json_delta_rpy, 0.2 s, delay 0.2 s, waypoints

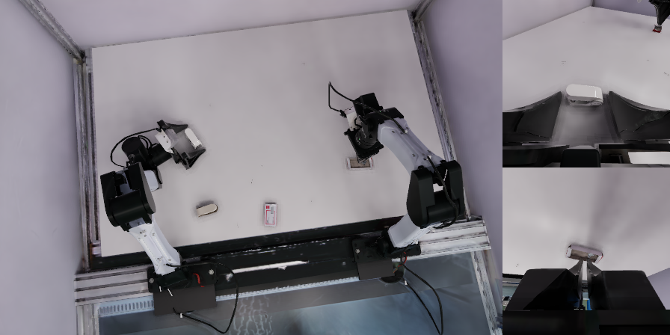R 279 -280 37, -1 0 -100, 26 -97 0, 7. L 415 234 19, 46 -88 -11, -88 -47 4, 93. Camera 61 96 1163, 20 -3 -98, -14 -99 0

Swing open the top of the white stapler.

{"right": {"position": {"x": -8.5, "y": -2.9, "z": -2.0}, "rotation": {"roll": 0.1, "pitch": 0.5, "yaw": 19.9}, "grip": 0.06}, "left": {"position": {"x": -9.2, "y": 21.4, "z": 52.0}, "rotation": {"roll": 0.5, "pitch": -1.3, "yaw": 0.3}, "grip": 1.00}}
